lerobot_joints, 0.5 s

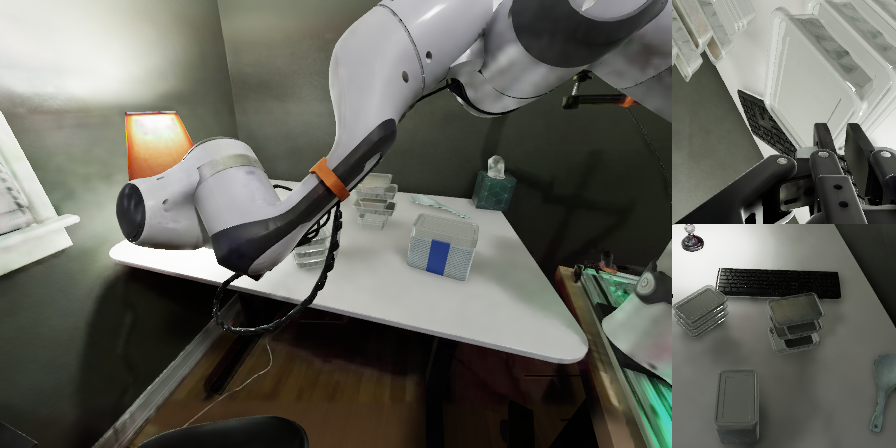R joints 11 60 24 -67 -73 83 67, 686 91 124, 7 -87 -49, 35 48 -80, 15. Camera 323 506 414, 43 -78 -45, -87 -48 0
{"j1.pos": 10.9, "j2.pos": 60.4, "j3.pos": 24.3, "j4.pos": -67.4, "j5.pos": -73.3, "j6.pos": 82.5, "j7.pos": 67.3, "grip.pos": 17}

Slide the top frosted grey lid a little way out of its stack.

{"j1.pos": -5.8, "j2.pos": 36.6, "j3.pos": 32.1, "j4.pos": -101.3, "j5.pos": -67.6, "j6.pos": 99.5, "j7.pos": 69.0, "grip.pos": 25}
